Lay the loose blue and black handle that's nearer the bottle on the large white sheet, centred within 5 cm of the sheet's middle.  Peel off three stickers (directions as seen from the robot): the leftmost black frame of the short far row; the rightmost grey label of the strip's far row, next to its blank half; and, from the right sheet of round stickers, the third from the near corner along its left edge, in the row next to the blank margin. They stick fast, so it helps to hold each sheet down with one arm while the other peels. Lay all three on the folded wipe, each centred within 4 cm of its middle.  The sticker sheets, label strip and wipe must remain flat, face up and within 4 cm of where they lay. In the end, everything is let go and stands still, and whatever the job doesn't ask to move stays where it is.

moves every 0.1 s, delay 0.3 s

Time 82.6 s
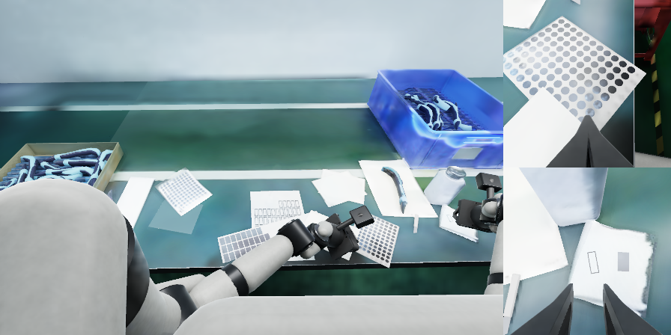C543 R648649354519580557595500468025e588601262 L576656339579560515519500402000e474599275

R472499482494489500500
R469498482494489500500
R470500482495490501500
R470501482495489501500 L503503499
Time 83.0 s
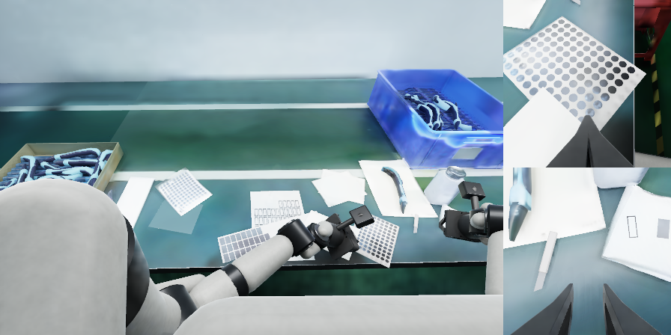C543 R636650348511584553598499481025e587604252 L576656339579560515519500402000e474599275

R468500481494488501500 L506506499
R469499483494489501500 L507508498
R471499483494490500500 L504509498
R468499483494489500500 L502508499
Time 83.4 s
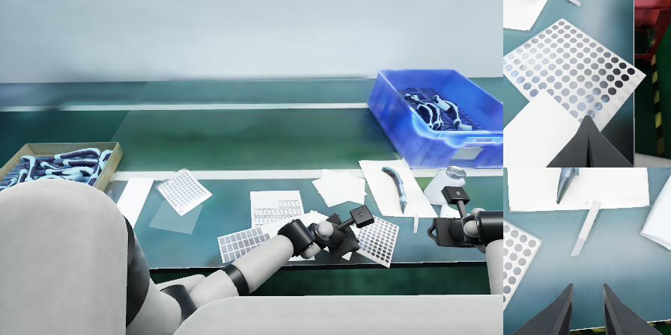C543 R623650341503587548600498497025e590604243 L577656339579559515518500402000e475600275

R469499483495489501500 L501507500
R469499483495489501500 L500506500
R469500483494489501500 L498506501
R470500485494490501500 L497506501
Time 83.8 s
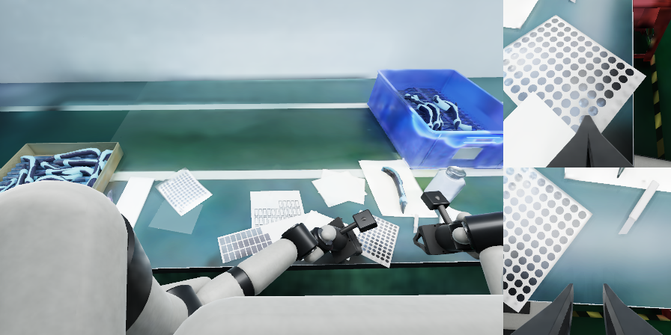C543 R611649335497591542599498512025e594602237 L579659337579559514518500402000e477600275

R484499491497494500500 L498505501
R487503498499497501500 L498504501
R486507501e501499503 L498504502
R486507502e501500505 L498504502
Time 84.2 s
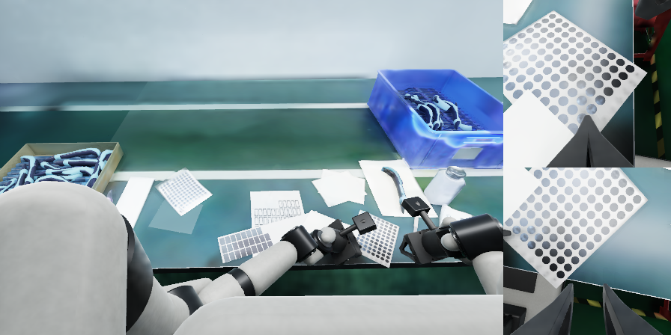C543 R601650330492593535597499525025e598599234 L578661337579559514518500402000e477600275

R493504503499500499500 L498504501
R495502505 L497504501
R495501504 L497505501
R496502503 L497505501
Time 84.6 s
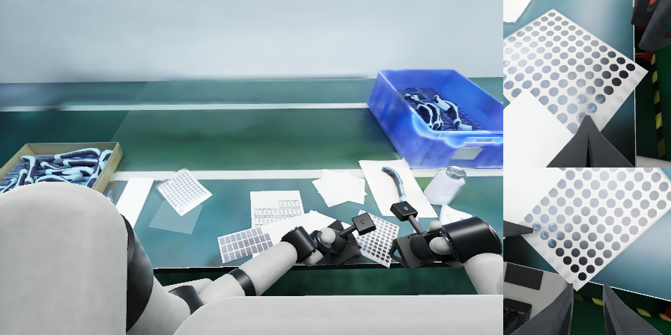C543 R595653329490594533596501526025e598599234 L579661337580559515518500402000e478600275

R496502503500500500500 L497505501
R496502503 L497505500
R498501503 L496505500
L496505500
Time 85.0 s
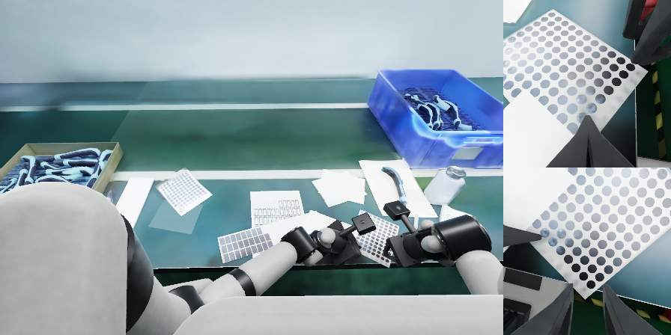C543 R593655330490594533596501528025e598600236 L579661337580558515518500402000e478600275

R502499501 L497505500
R502498501 L497504500
R502498501 L497504500
R501498501 L498503500
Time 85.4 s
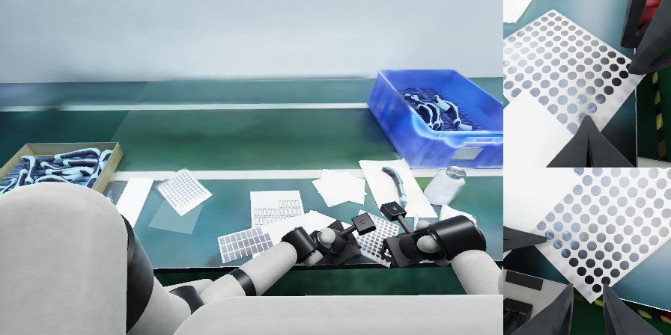C543 R592655330489594532596501528025e597600236 L579661338580558515518500402000e478600275

R501498501 L498502500
L498502500
L498502500
L498502500
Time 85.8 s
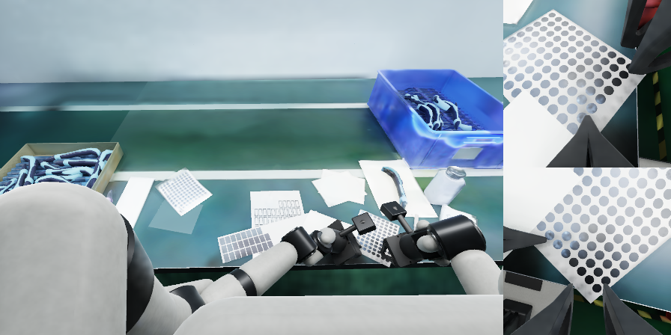C543 R592655331490594533596501527025e597600237 L579661338580558515518501402000e478600275

L498502500
L498502500
L498502500
L498502500
L498502500
R496506504 L498503500
R492512507 L498504499
R492515506 L498504500
R495513505 L498504499
R498511503 L497504499
R498510501 L497504499
R500507500 L497504499
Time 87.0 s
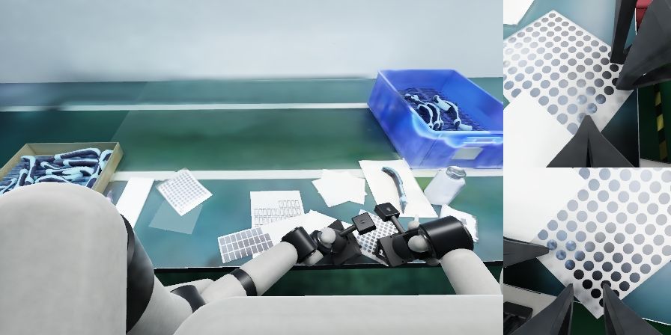C543 R590660333490594533596501527025e595601238 L579661338580558515518501402000e478600275

R499503500 L497504499
R499502499500499500495 L497504499
R499502499500499500495 L497504499
R499502498500499500492 L497504499
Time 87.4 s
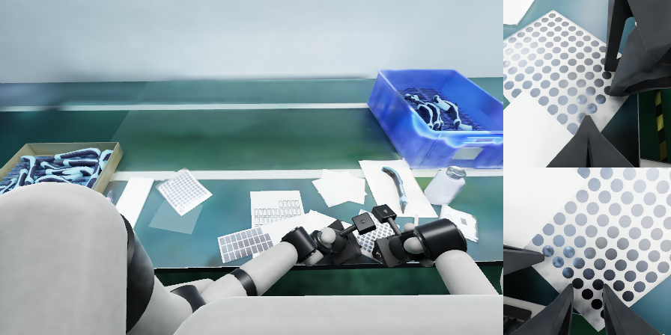C543 R590662333490594533596501527025e594602239 L579661338580558515518501402000e478600275

R499503498499500500492 L497504499
R499502498499500500493 L497504499
R500502498499500500495 L497504499
R500501498500500500495 L497504499
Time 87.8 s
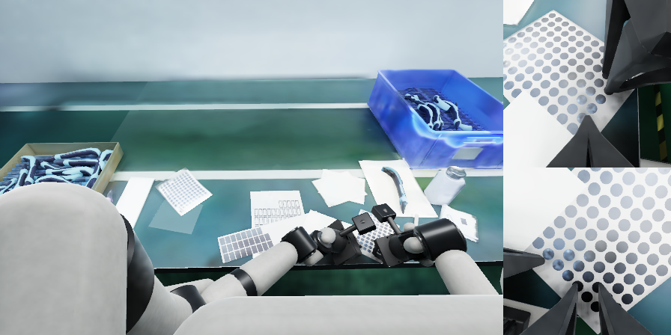C543 R589662334490594534596500527013e594602239 L579661338580558515518501402000e478600275

R500501499500500500495 L497504499
R500500499500500500495 L497504499
R500500499500500500506 L497504499
L497504499
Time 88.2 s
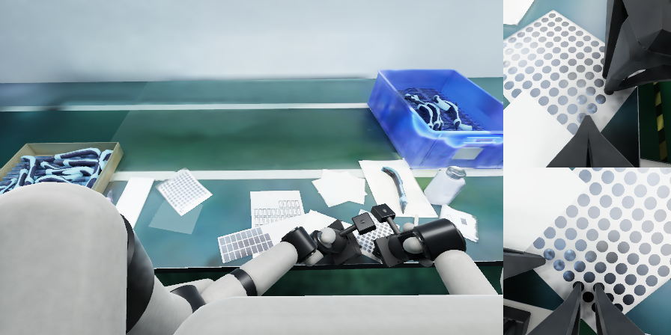C543 R589662334490594534596500527011e594602239 L579661338580558515518501402000e478600275

R501497499 L497504499
R501495499 L497504499
R503489500 L497504499
R505485500e511493501 L497504499
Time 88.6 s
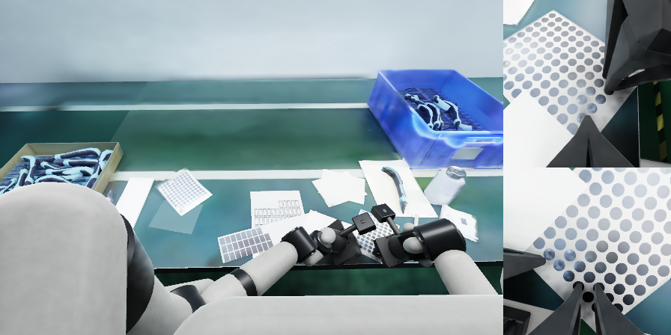C543 R589662334490594534596500528011e595602239 L579661338580558515518501402000e478600275

R505487501e511493502 L497504499
R506489502 L497504499
R505488503 L497504499
R506487504 L497504499
R505488503 L497503499
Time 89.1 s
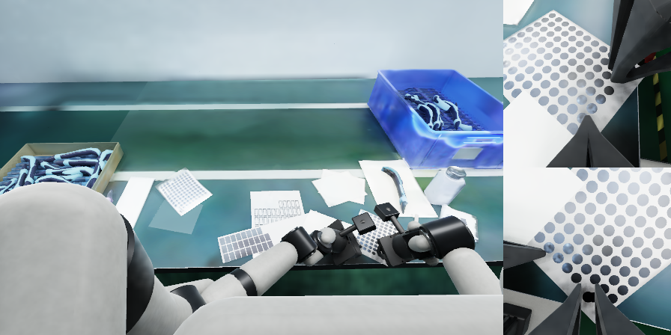C543 R590659333489594533596501527011e597600239 L579661338580558515518501402000e478600275

R504488503 L497504499
R504488503 L497504499
R502489503 L497504499
R501491503 L497504499
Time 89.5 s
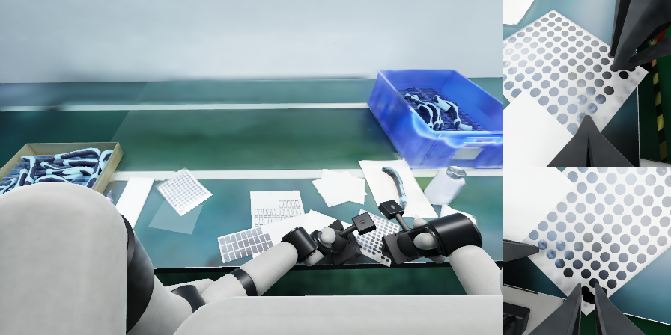C543 R593657333491594533596500527011e598599239 L579661338580558515518501402000e478600275

R499493503 L497504499
R499494503 L497504499
R499494503 L497504499
R500496502 L497504499
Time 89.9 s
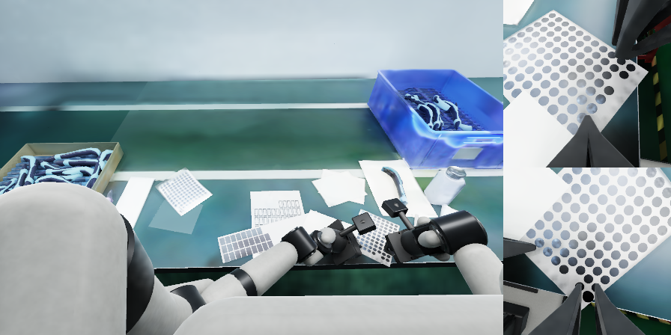C543 R594656333491594533596500527011e599599239 L579661338580558515518501402000e478600275

R500497501 L497504499
R500498501 L497504499
Re504497502 L497504499
Re504497502 L497504499
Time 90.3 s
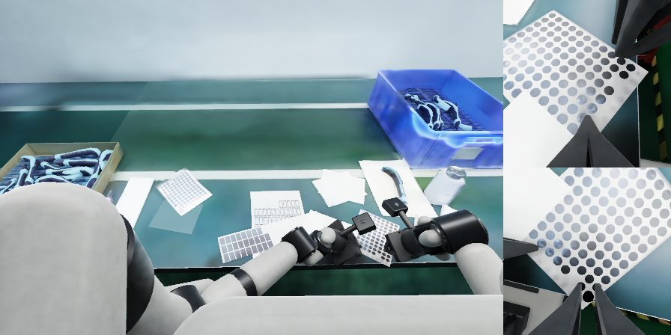C543 R594655333490594534596500527011e599599239 L579661338580558515518501402000e478600275

R504499501 L497504499
R503500501 L497504499
L497504499
L497504499
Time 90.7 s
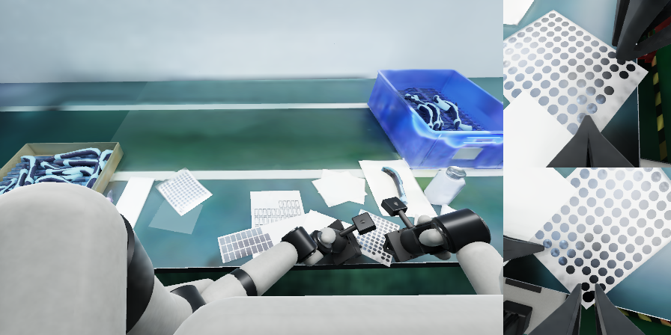C543 R593654333489594533596501528011e600598239 L579661338580558515518501402000e478600275

L497504499
L497504499
L497504499
L497504499
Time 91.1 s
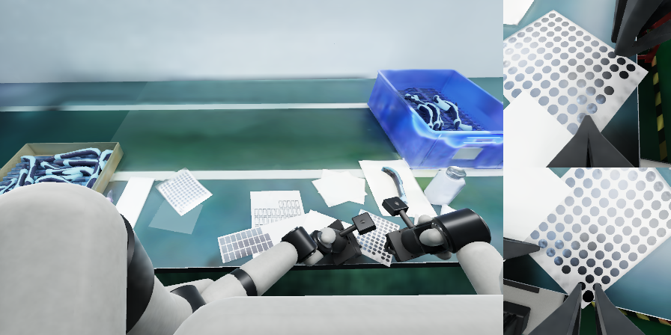C543 R594654333490594533596501527011e600598239 L579661338580558515518501402000e478600275

R514498505503506500500 L497491499
R528497510506513500500 L497478499
R521499507504510500500 L497481499
R517501506504509501500 L494478500501499500514
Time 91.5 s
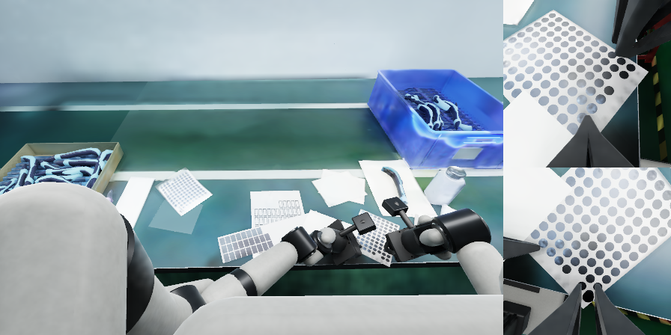C543 R596654334491593535597500525011e599599239 L579661338579559515518500402000e477600275

R527499509506513500500 L485474502500495500508
R522499506504511500500 L490478502501496499500
R516499507504508501500 L483487500499495501509
R523497510506510500500 L473488500498492502511
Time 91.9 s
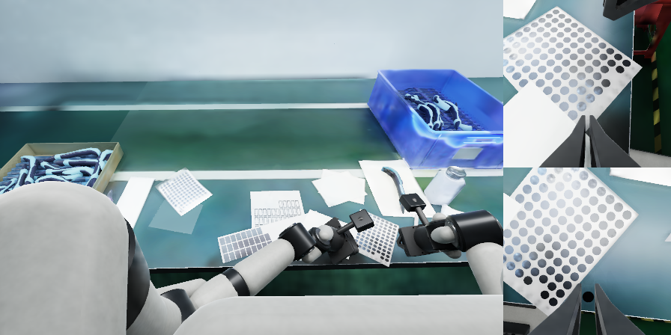C543 R608653338498591542600498508011e595601239 L573655338577561518523500403009e472600273

R524497509505511499500 L474486501499492501507
R521498509505511500500 L473490500499491501514
R525498510506512500500e492503509 L470488499499490501513
R525498508505511500500e494502509 L473488499499492500507
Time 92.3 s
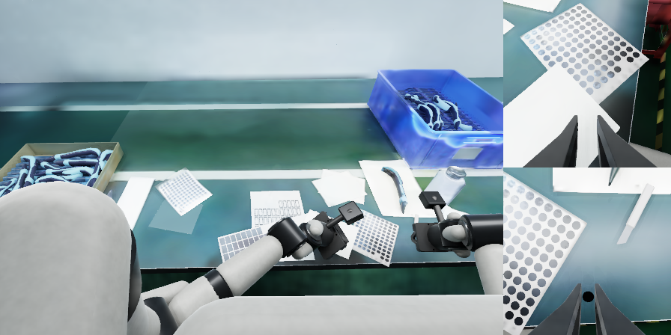C543 R616653341504588547600498495011e591604241 L563651339572564525532500405016e465600270

R522498509505510501500 L473489499498492501514
R525497511506511500500 L471488499498490501513
R524497509505510499500 L475487500499491501507
R525499510504507500500 L475489499498492501513
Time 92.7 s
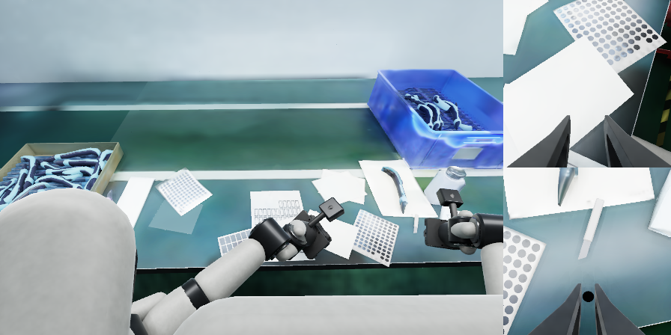C543 R626652344512584552598499479011e588605246 L550649339566567533545499411034e458601264

R530501511503504500500 L472487499498491501513
R529499510502503500500 L474487500499491501508
R528498511 L477489498499492500514
R533499513 L475489498498492500513
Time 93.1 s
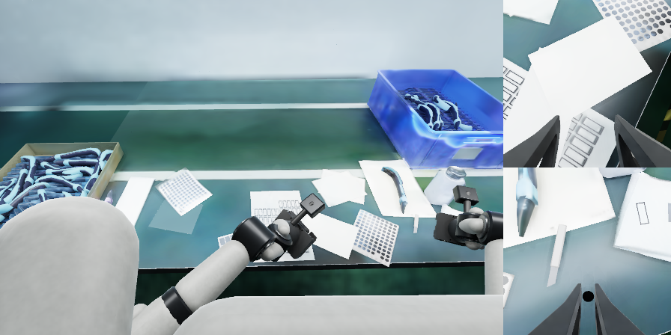C543 R637653348518581555595500468011e587604252 L537646340558571541558500419052e453601259

R535499512 L473488499499492501507
R531500511 L474487499499491501513
R525502510 L475488498498491501513
R520504508 L477489499499492500507
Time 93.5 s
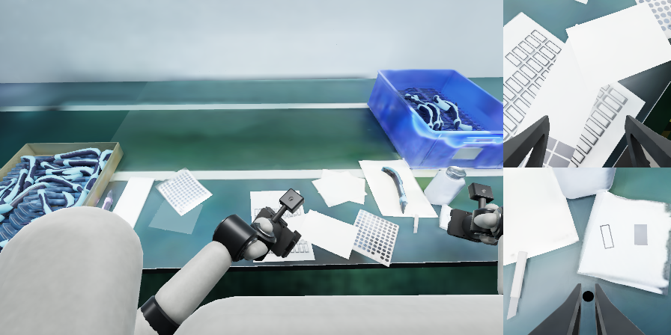C543 R650654352519581555594501466011e593600259 L524643341550573547568500427065e450601253

R508503507 L490490499500496499500e493496498
R502504505 L493492498499497499513e492495500
R499508503 L492491500500497499513
R499510501 L489489503501496500507
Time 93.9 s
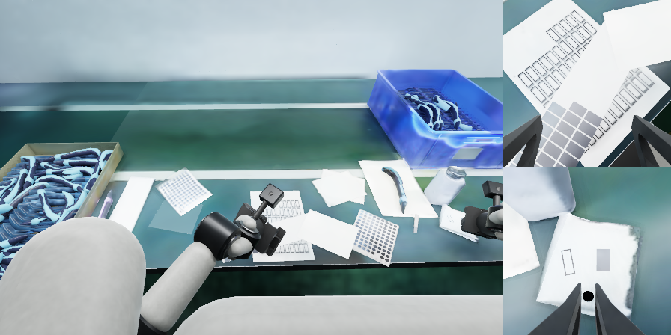C543 R659655355520581556594501465011e597596264 L513641340542575551577500436076e448601249

R499507501 L495490500
R498504503 L498493498499499499500
R498504503 L497492499500498499500
R498505502 L499490500
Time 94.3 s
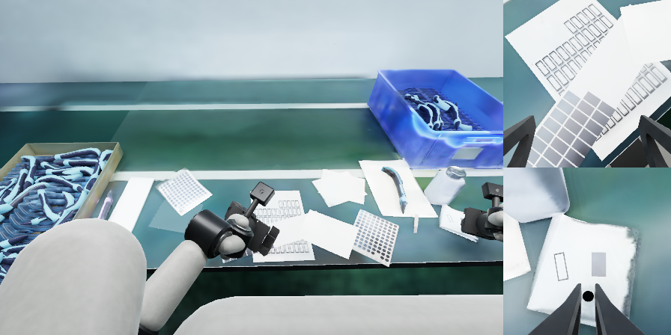C543 R660658355520581556594501466011e598595266 L508640341538576552580501440088e446600248

R498505502 L499492500500499498500e496498500
R497505502 L498492500500498499500
R497503502 L499493500
R496502502500498500514 L503492501
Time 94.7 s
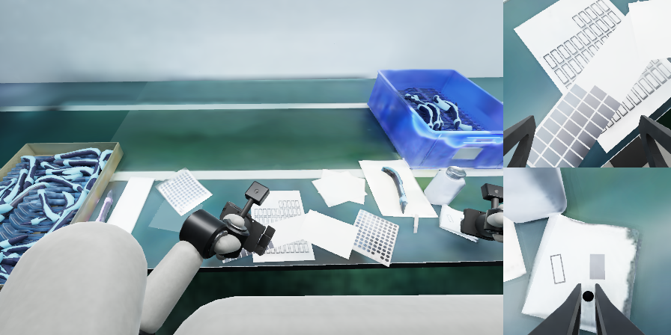C543 R660659356520581556594501465011e598594267 L505640340536577552582501443088e446600247

R496502502500498500513 L505493500
R496502501499499501508 L505493500
R497502501 L505493500
R497501502 L504495500
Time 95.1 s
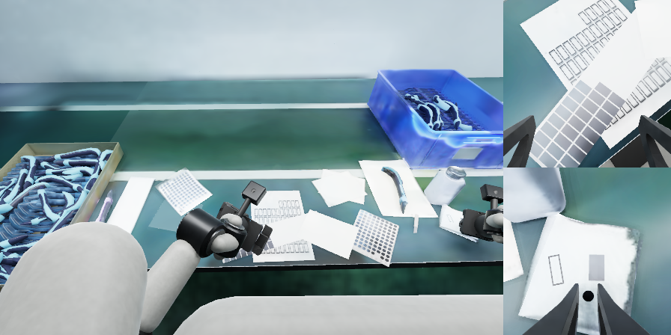C543 R660660356520580556594501466023e598594267 L504639341534578553583502444088e445600247

R497500501 L503497500
R498501499 L502497500
L501498501
hold
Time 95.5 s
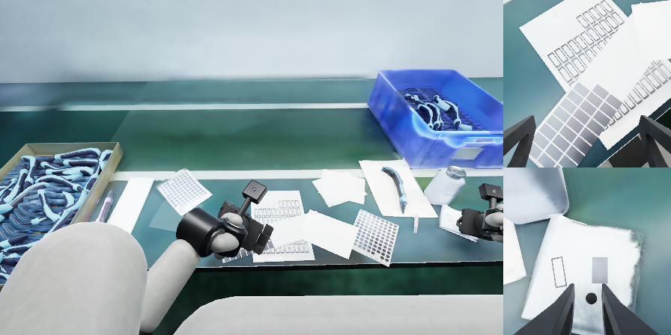C543 R660660357519581556594501466023e598594268 L504638341535577553583501444088e445600247

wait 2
R500489500
R500478499
R502472494501500499515
R505474485501500499515
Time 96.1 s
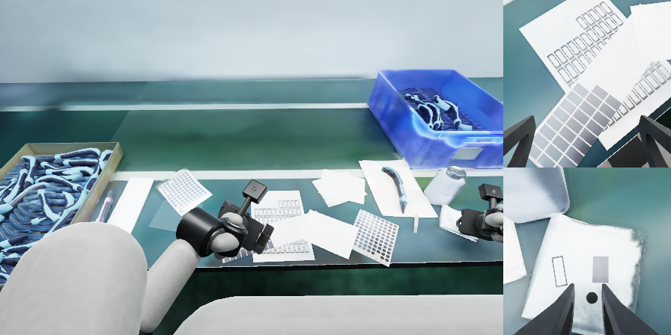C543 R659659357518581555594501467023e598594267 L505638341536577553583501444088e445600247

R503478479500500500526
R502479477500501500519
R502477478500501500527
R501477479500500500519
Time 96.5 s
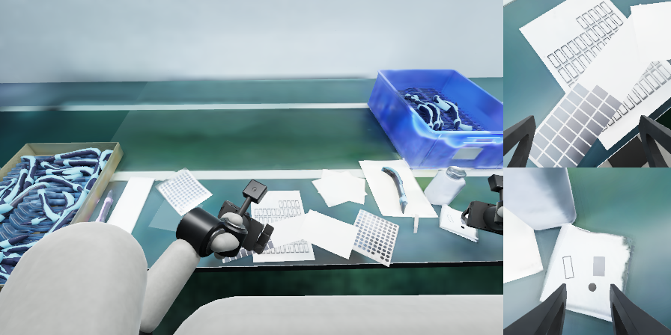C543 R659648353519581556595501468045e599595261 L505638341536577553583501444088e445600247

R502477479500500500528
R502476479500500500519
R502486487500500500510
R501496495
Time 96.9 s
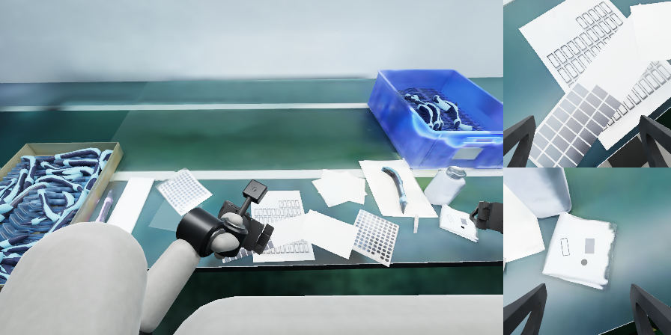C543 R659638345519580556595500467080e600597254 L505638341536577553583501444088e445600247

hold
hold
hold
hold
